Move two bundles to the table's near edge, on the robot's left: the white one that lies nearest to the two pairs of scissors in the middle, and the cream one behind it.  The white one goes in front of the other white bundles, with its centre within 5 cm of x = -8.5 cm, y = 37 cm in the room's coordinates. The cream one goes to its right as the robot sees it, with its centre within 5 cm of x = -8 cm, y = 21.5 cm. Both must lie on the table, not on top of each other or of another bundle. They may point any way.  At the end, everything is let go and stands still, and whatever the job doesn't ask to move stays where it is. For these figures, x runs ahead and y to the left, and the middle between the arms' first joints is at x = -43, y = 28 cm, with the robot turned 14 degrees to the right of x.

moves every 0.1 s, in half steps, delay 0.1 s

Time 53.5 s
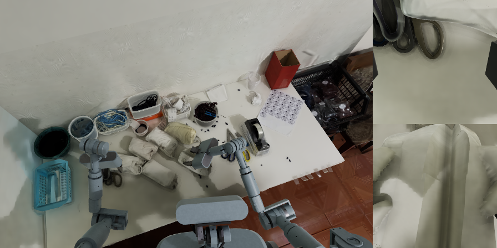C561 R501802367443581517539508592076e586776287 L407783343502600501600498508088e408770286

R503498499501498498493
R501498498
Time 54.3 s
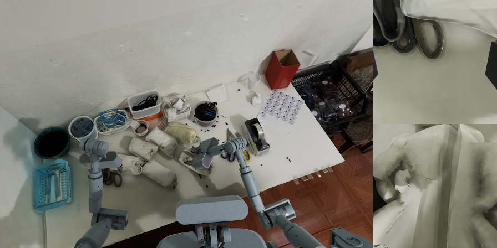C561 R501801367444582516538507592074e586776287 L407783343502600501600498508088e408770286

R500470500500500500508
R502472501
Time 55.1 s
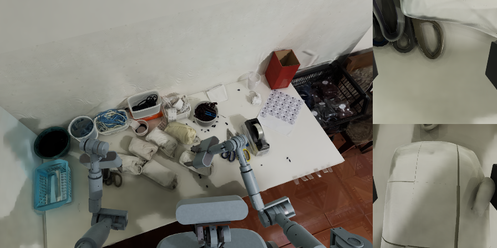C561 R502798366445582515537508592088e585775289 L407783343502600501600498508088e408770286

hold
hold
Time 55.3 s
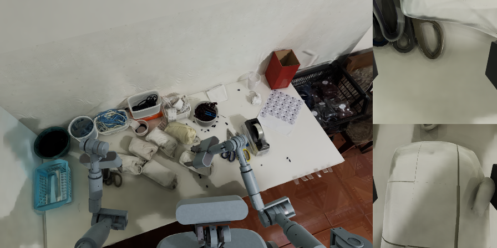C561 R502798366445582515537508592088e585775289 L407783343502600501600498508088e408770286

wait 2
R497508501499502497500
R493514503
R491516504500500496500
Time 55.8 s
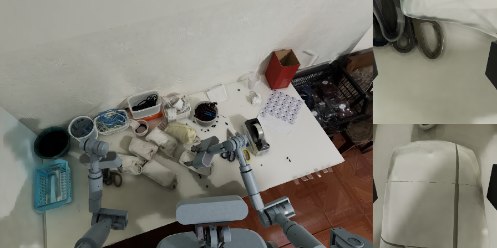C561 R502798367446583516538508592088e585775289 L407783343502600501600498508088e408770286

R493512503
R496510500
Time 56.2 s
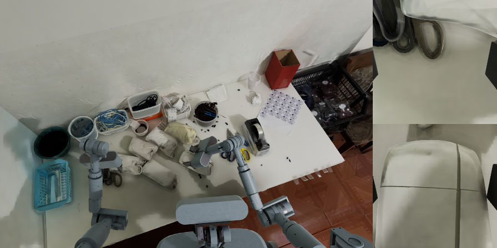C561 R501800367447583516539507592088e584774290 L407783343502600501600498508088e408770286

R500514500e493504489
R498512499e491502488
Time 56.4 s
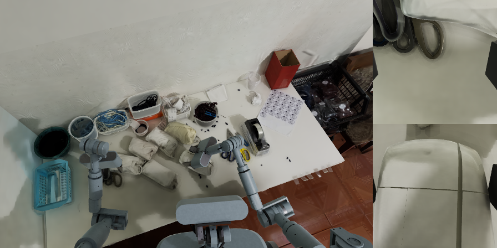C561 R500802368447584516539506592088e584774289 L407783343502600501600498508088e408770286

R497510498
R501510498
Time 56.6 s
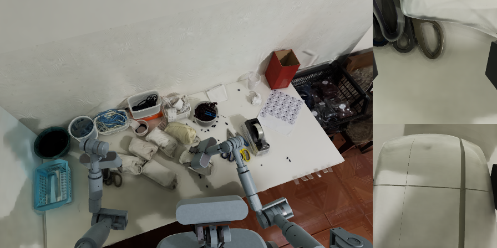C561 R500803368448584516539506592088e583775288 L407783343502600501600498508088e408770286

R501508498
R500508500
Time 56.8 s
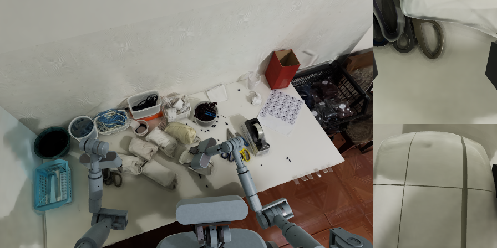C561 R500804367447584516539506592088e583775287 L407783343502600501600498508088e408770286

R498508499
R498506499
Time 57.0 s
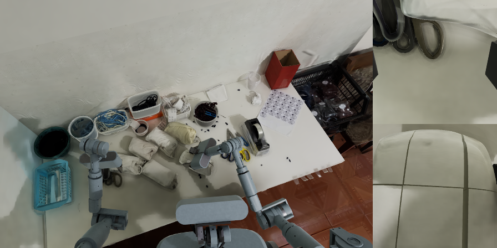C561 R500804367447583516539507592088e583775287 L407783343502600501600498508088e408770286

R500506500
R500506500
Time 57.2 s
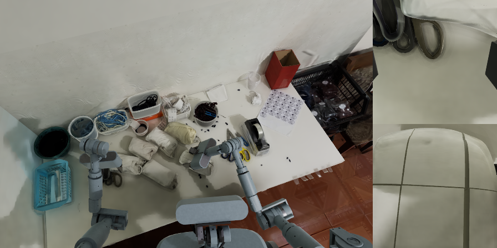C561 R500805367447583516539507592088e583775287 L407783343502600501600498508088e408770286

R501506498
R501504498
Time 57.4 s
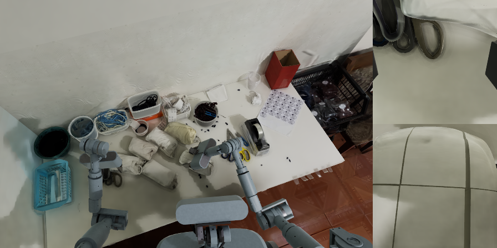C561 R500805367447583516539507592088e583775287 L407783343502600501600498508088e408770286

R500504500
R500504500
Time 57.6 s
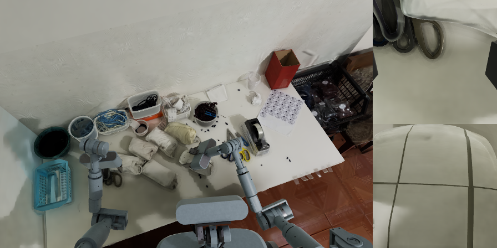C561 R500806367447583516539507592088e584776286 L407783343502600501600498508088e408770286

R498504499
R498504499
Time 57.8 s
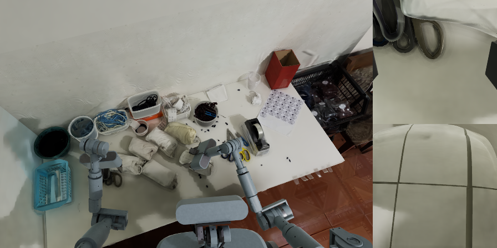C561 R500806367447583516539507592088e584776286 L407783343502600501600498508088e408770286

R500506500
R500506500
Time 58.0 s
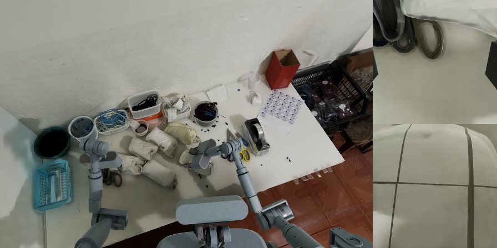C561 R500807367447583516539507592088e584776286 L407783343502600501600498508088e408770286

R498504499
R500504500
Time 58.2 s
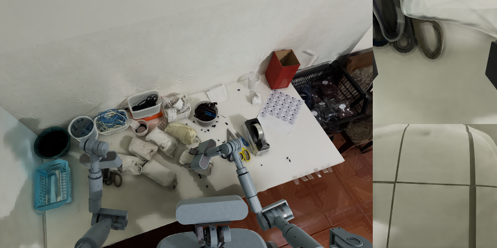C561 R500807367447583516539507592088e584776286 L407783343502600501600498508088e408770286

hold
hold
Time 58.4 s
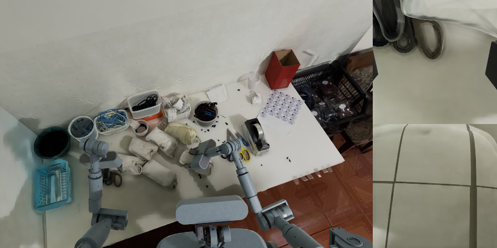C561 R500808367447583516539507592088e584776286 L407783343502600501600498508088e408770286

hold
hold
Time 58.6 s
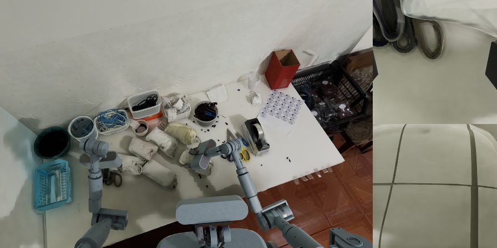C561 R500808367447583516539507592088e584776286 L407783343502600501600498508088e408770286

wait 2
R500500500500500500460
R500500500500500500460
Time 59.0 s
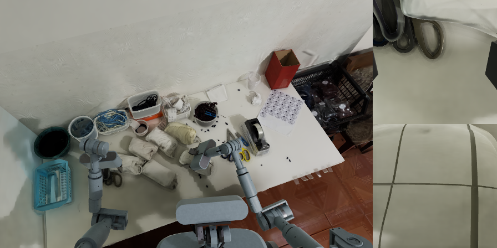C561 R500807367447583517539507592081e584776286 L407783343502600501600498508088e408770286

R500500500500500500460
R501502498501500498460
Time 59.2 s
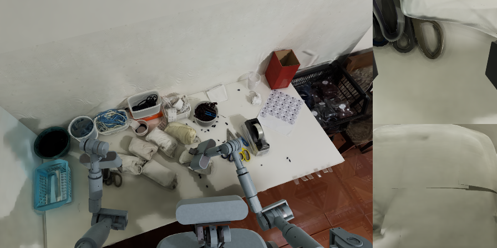C561 R499807368447583517539506592073e584776286 L407783343502600501600498508088e408770286

R500500500500500500460
hold
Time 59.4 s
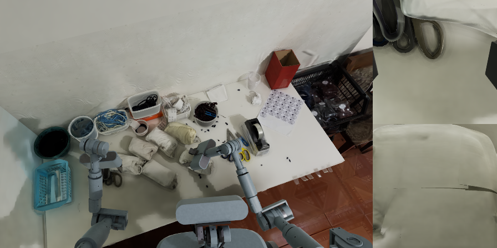C561 R500807368447583517539506592073e584776286 L407783343502600501600498508088e408770286

R501480498
R504458498
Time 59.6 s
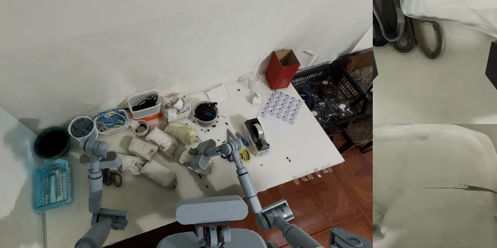C561 R500807367447583516539507592073e584776286 L407783343502600501600498508088e408770286

R504432500
R504414500502500501460
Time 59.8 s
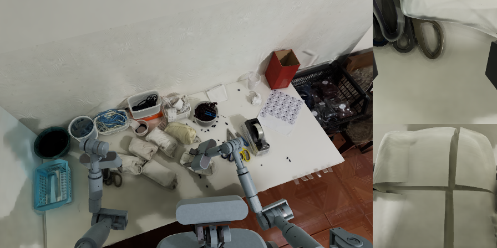C561 R501805366448584515538507592070e584776286 L407783343502600501600498508088e408770286

R503414499502500501460
R503420499502502501460
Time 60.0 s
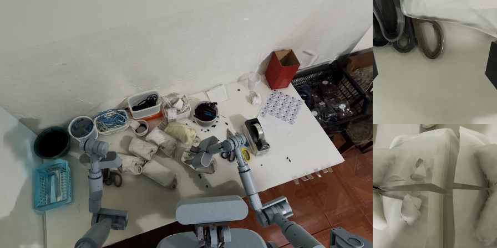C561 R502795366448584516538506592065e582773290 L407783343502600501600498508088e408770286

R501454503502502501460
R498486503
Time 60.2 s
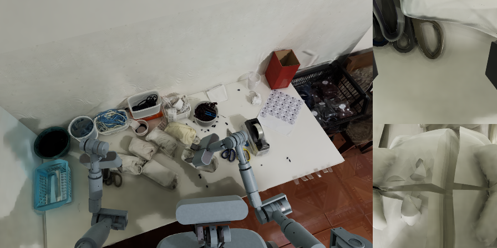C561 R502788366448584516539506592065e581772292 L407783343502600501600498508088e408770286

hold
hold
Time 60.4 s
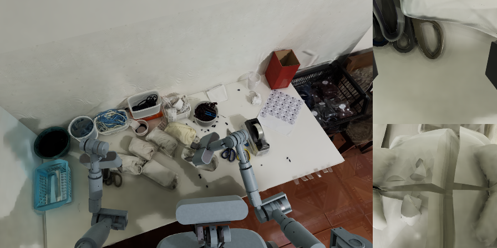C561 R502786366448584517539505592065e581771293 L407783343502600501600498508088e408770286

R495482471
R489466442
R482458411497500501490
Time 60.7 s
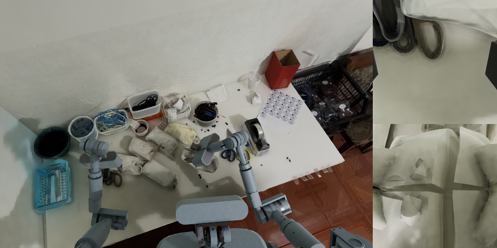C561 R502784363448584517540506592065e580772291 L407783343502600501600498508088e408770286

R480456389
R474470375496502502490
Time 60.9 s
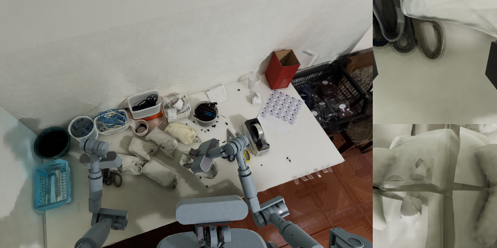C561 R500780352448584516540507591065e578773287 L407783343502600501600498508088e408770286

R473484370
R463500371496502502490e494524435
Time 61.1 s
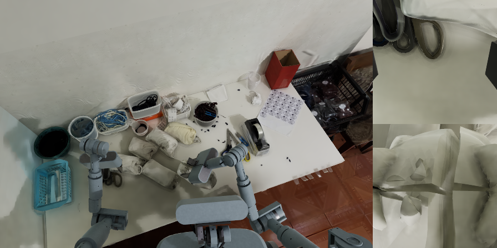C561 R498777342448584516540508591065e576774283 L407783343502600501600498508088e408770286

R452512376e499522441
R441524388497500501490
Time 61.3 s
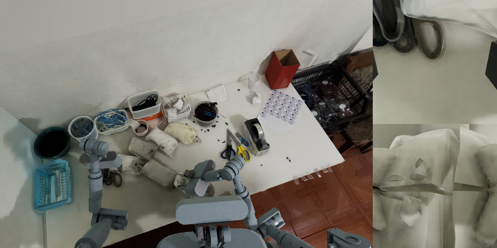C561 R493777325448584515542510590065e574777274 L407783343502600501600498508088e408770286

R431528396
R434528421497500501490e493506470
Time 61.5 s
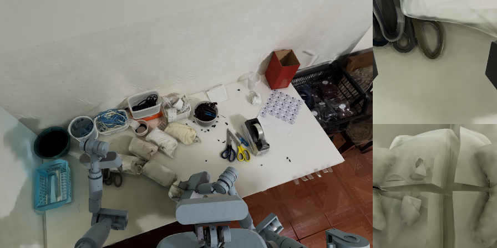C561 R489779317447584514542511590065e574779268 L407783343502600501600498508088e408770286

R438526445e500502496
R441530489
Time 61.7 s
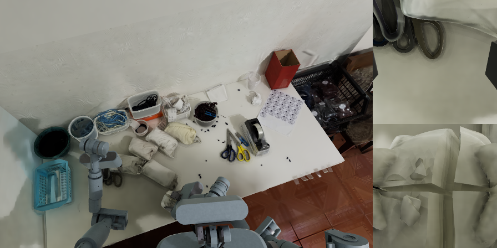C561 R480782306447584513542512590065e573779263 L407783343502600501600498508088e408770286

R439532519
R439530530499500502490
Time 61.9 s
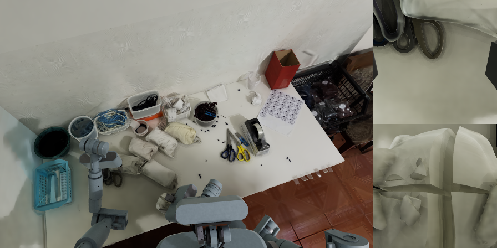C561 R473786306447584513542512590065e572779264 L407783343502600501600498508088e408770286

R439530533e492488535
R448534531501500503490e498490537
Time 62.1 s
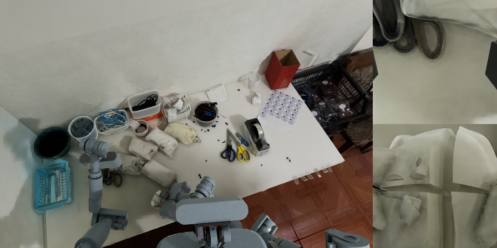C561 R467789309446583513542513590065e570777266 L407783343502600501600498508088e408770286

R455538531
R466542521
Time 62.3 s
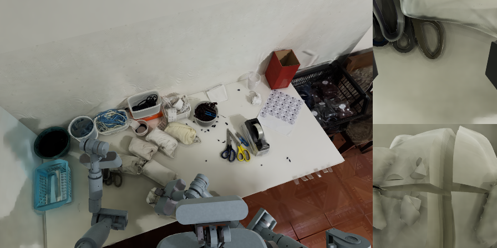C561 R461793313445583514542513590065e569776270 L407783343502600501600498508088e408770286

R472542515502500501490
R481538512
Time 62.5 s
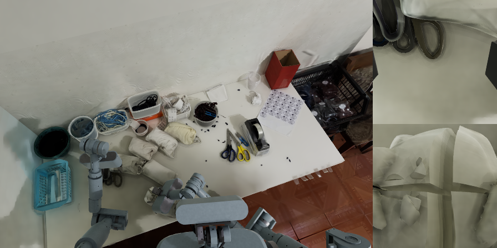C561 R458798315445583514542513590065e569776270 L407783343502600501600498508088e408770286

R487532506
R493518503500500500524e506502509
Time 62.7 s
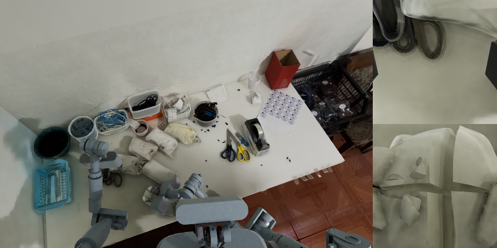C561 R456801316445582515542512590065e569776270 L407783343502600501600498508088e408770286

R499506502500500500524e508500510
R502500501500500500516
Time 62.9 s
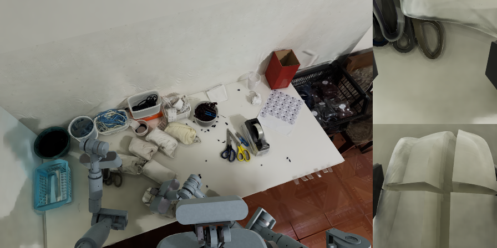C561 R455803316445582514542512590080e569776270 L407783343502600501600498508088e408770286

hold
hold
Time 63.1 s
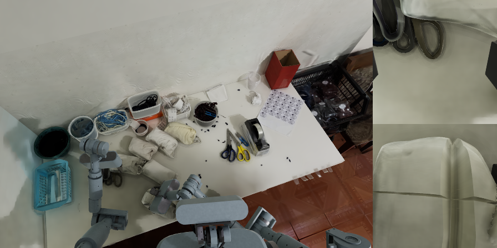C561 R455803316445582514541512590088e569776271 L407783343502600501600498508088e408770286

hold
hold
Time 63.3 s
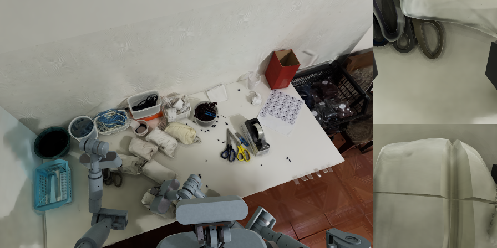C561 R455803316445582514541512590088e569776271 L407783343502600501600498508088e408770286

hold
hold
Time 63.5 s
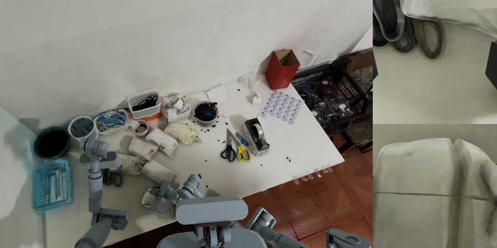C561 R455803316445582514541512590088e569776271 L407783343502600501600498508088e408770286

hold
R489486507503500507500
R479472515507500511500
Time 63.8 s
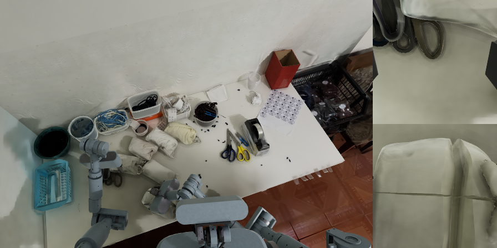C561 R454802316444582515541512590088e569776271 L407783343502600501600498508088e408770286

R473446516508498517500
R471424517509498520500
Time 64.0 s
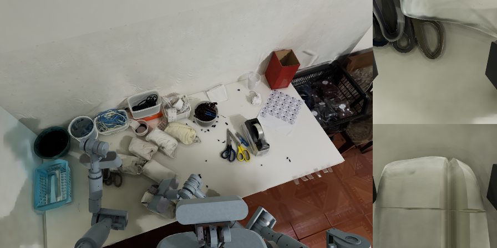C561 R452798318440578517541512590088e569776271 L407783343502600501600498508088e408770286

R477420514507498519500
R484424511506496518500
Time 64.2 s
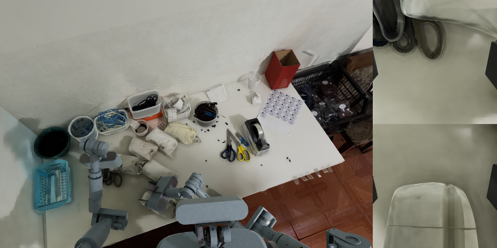C561 R449791320435573518540513591088e569776272 L407783343502600501600498508088e408770286

R491458506503498511500
R499490502
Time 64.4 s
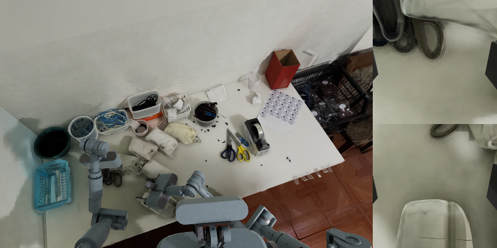C561 R448784320431570519538513592088e569776272 L407783343502600501600498508088e408770286

hold
hold
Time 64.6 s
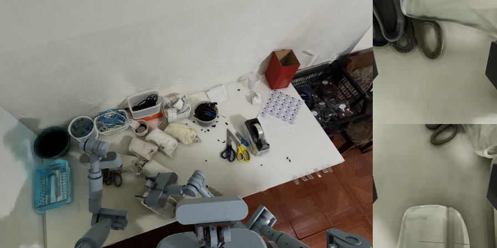C561 R447782321429568519538513592088e569775273 L407783343502600501600498508088e408770286

hold
hold
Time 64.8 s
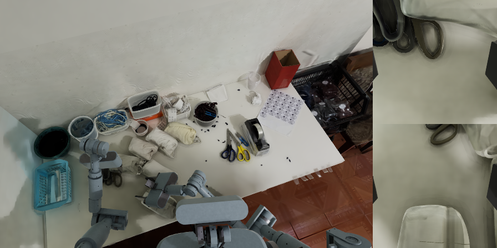C561 R447782321429568519538513592088e569775273 L407783343502600501600498508088e408770286

hold
R526496504499504497500 L519498519504494500500
R553494509499508494500 L541494537511488502500
R586490513495514492500 L566492557515482502500
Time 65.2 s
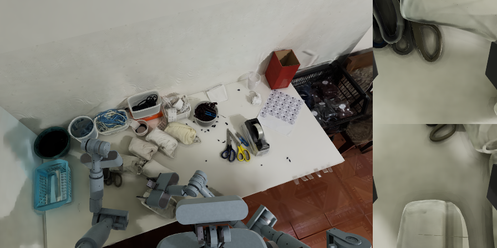C561 R451781321431569520539513591088e570776273 L409783345501600503599498512088e409770287

R610488517494520491500 L581490574518476504500
R624486521493522489500 L591490580521474504500
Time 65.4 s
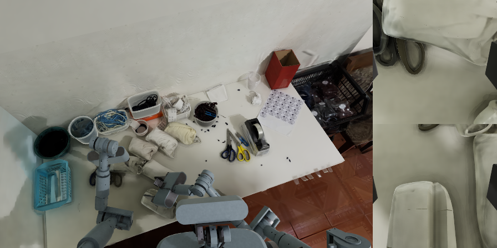C561 R461780322434572522545513588088e573778272 L417782352500600509598499520088e415770288

R628486521493522489500 L595492583521474504500
R629486524493522489500 L596496584521474504500
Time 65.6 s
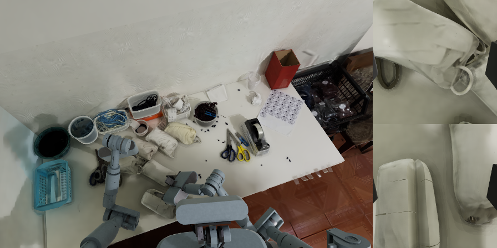C561 R474779324439575525552514584088e577779273 L426781361497598517595498530088e422769290

R630490522493522489500 L595498585521474504500
R630490522493522489500 L596500584520476505500e532478525
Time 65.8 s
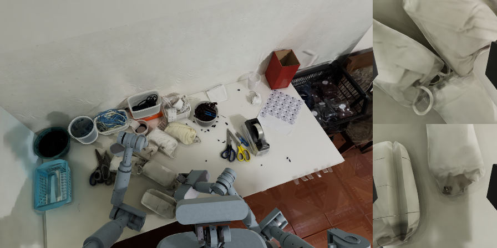C561 R488778327445579528559514579088e581780273 L436781370493597525592497540088e428767292

R631494520493522489500 L596502584520476505500e521472530
R631494520493522489500 L591506585520476505500
